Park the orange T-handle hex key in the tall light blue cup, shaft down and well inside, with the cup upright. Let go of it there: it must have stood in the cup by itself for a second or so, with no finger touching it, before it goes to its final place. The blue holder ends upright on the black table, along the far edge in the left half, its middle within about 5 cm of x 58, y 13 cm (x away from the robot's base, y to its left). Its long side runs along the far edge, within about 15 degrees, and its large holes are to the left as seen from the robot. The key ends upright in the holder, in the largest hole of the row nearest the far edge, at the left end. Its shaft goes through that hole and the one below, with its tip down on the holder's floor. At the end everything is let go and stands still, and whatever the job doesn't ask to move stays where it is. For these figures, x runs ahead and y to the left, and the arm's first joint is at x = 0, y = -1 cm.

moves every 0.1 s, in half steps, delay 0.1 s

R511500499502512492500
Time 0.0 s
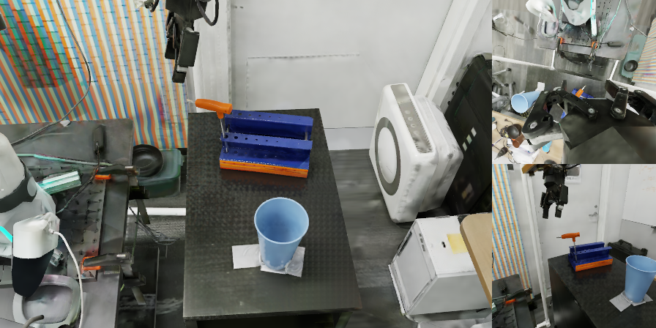C551 R464643418474593474473519594088e378544387

R524498497504522485500
R537498494509534478500
R543496490510542472500
R543496490513548470500
R541494489513550468500
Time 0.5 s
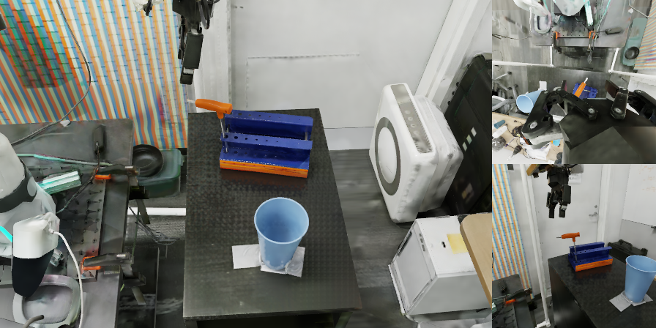C551 R470644418481596479489519598088e377544387

R538496490514550467500
R538498490512550466500
R534500489511548468500
R530502490510544472500
R524502490511536476500
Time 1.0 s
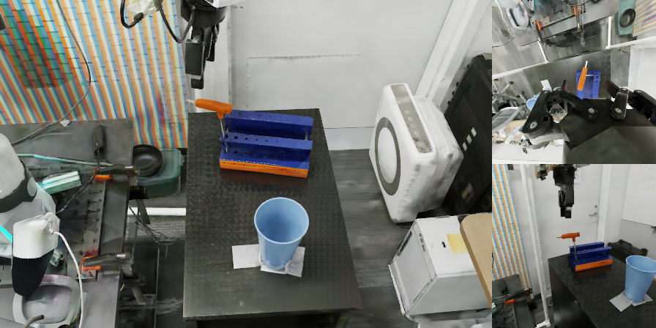C551 R479644417495599489520512597088e373545387

R519502491510530480500
R517502492507526483500
R515502492506524485500
R514502494506522485500
R514504494506522485500
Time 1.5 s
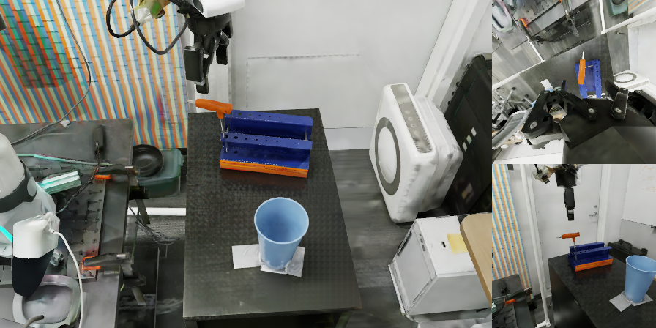C551 R484645416504600493536505593088e371545387

R510502495505518489500
R505500497504514493500
R501496498504510495500
R500494500504506495500
R498494499503504497500
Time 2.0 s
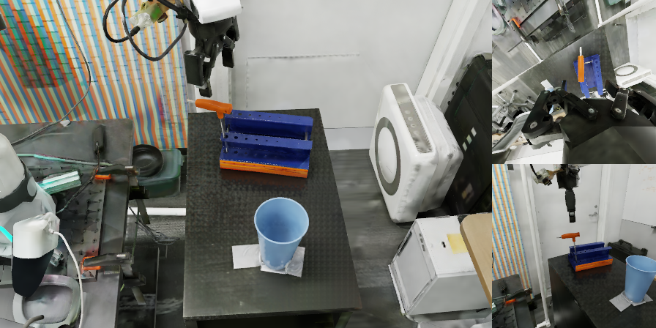C551 R486646416508600494542502591088e370545387

R498496499503504497500
R496496499
R496498499
R498498499
hold
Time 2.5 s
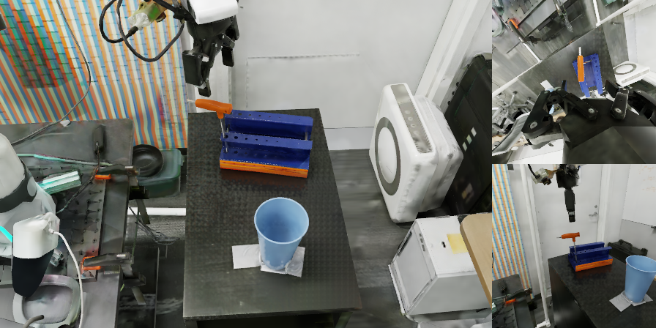C551 R485646415509599496544500590088e369545387

hold
hold
hold
hold
R501524498502492499480
R497544497505484497480
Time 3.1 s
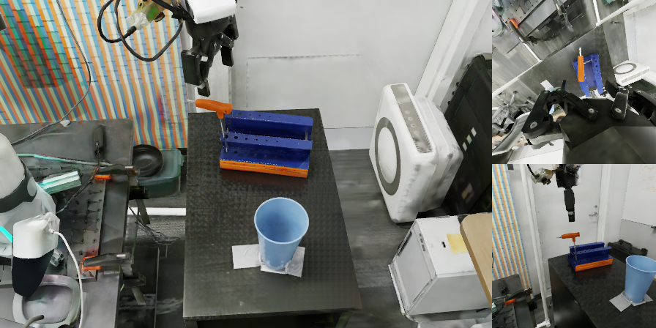C551 R485646415510599496544500590087e368545387

R497566495505482497462
R497578495504482499473
R501570496504486499473
R504558499504488501484
R506542500503490503491
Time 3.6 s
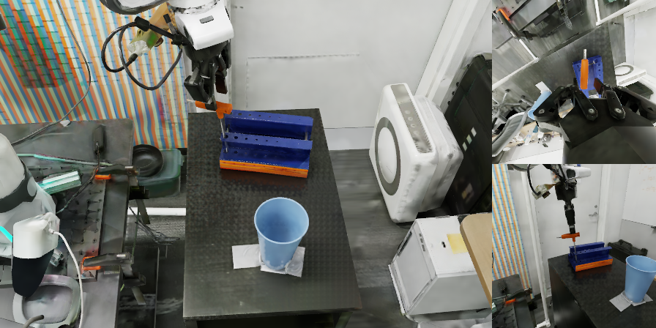C551 R485656414513599498539497592042e370545387

R508528502503492503500
R508516502501494502500
R506510502501494502500
R504506499501494502500
R504504499502494501500
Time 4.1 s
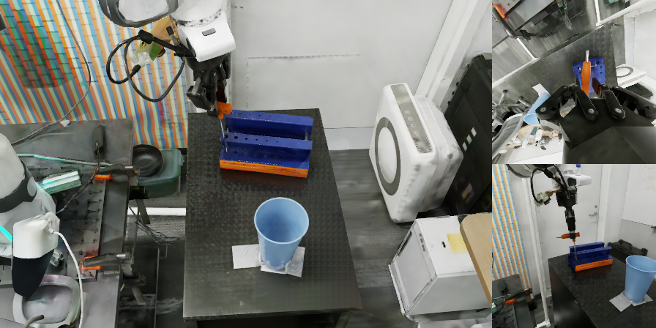C551 R485660415512599499538497593036e373545387

R504504499502494501500
R504504499502494501500
R504504501501496502464
R503504503501496502464
R502502507501498502467
R502500507502498501477
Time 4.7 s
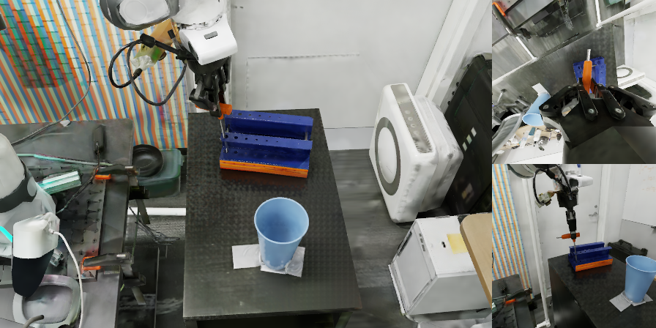C551 R485661414512599499536496593021e373545387

R502500507500500500481
R502500507500500500481
R503500505500500500481
hold
hold
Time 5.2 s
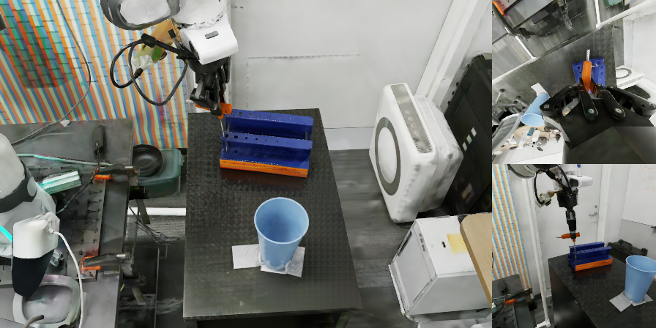C551 R485661414512599500535496594019e373545387

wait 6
R492466498
R484432497
R480394496
R474364497
R471344493
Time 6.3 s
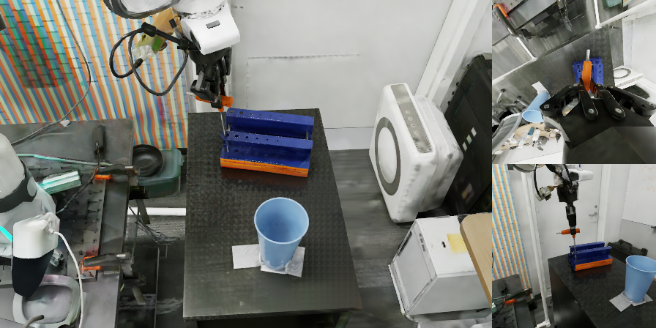C551 R485655415511599500535496593019e371545386

R467338492
R472340473
R481342457
R501384434
R516424415
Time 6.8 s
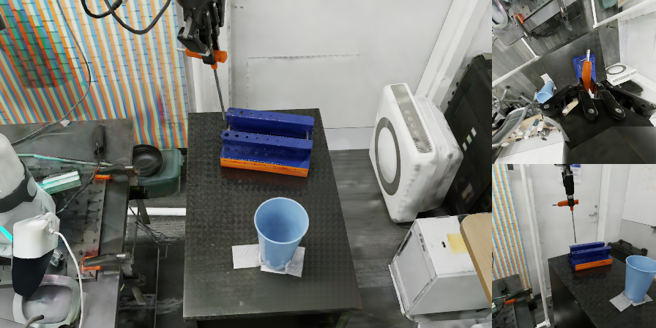C551 R483627413513599500536495593019e359547385

R527460402496498505490
R523484415494498507490
R527494414492498506490
R532500413492498506490
R537500402491496504490
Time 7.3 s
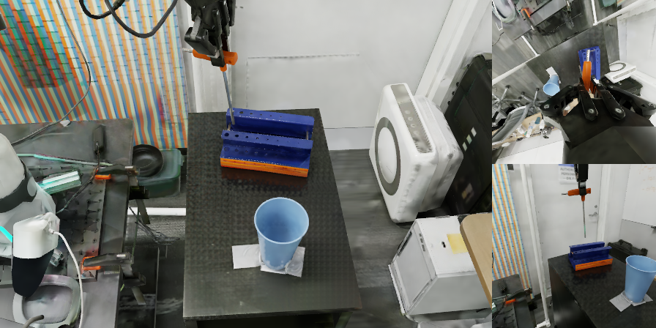C551 R488621401513599501537494593019e361547384

R531498415493496504490
R534496412493496502490
R538496411493498502490
R543496402492498500490
R537496417492498500490
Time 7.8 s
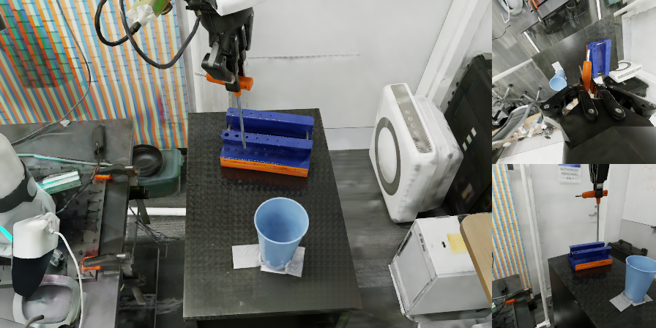C551 R495622386511599500537496593019e369545383

R538498413494496500490
R541498410494496500490
R543498404494496500490
R537496415492496500490
R533496422491496502490
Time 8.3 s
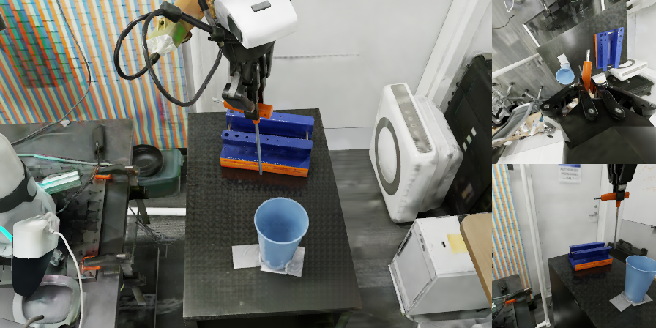C551 R502624374510599500537496593019e375544382

R530494432491496502490
R526492439494496500490
R523490442494498500490
R518490447494498500490
R514490452494498500490
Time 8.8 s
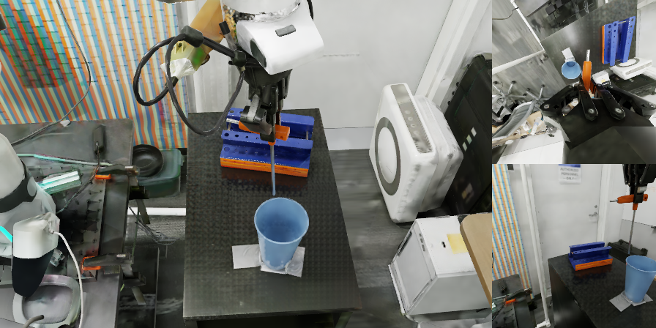C551 R507625365510600499537497593019e382544381

R510490457494496500490
R507490460494496500490
R507490460494496500490
R505488460494496500490
R504488464494496500490
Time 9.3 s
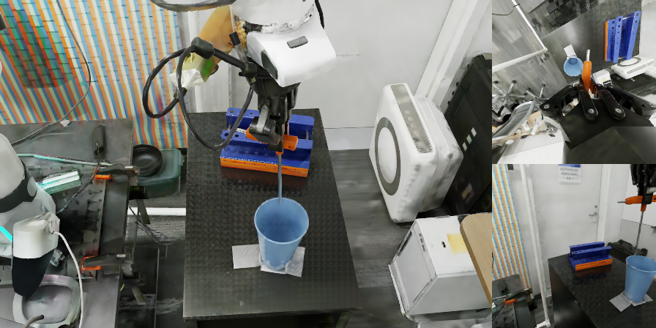C551 R509625361509600499537498593019e385544380

R501488469494496498490
R499488475494498498490
R497488476494498498490
R496488478494498500490
R496488478494498500490
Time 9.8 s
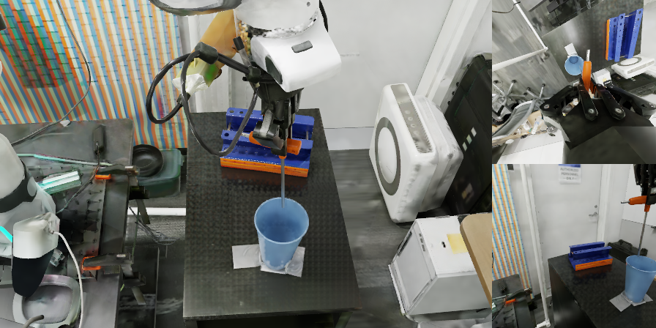C551 R510625360510600498537498593019e386544380

R495488482
R495492488
R493494494
R494498500
R493498502
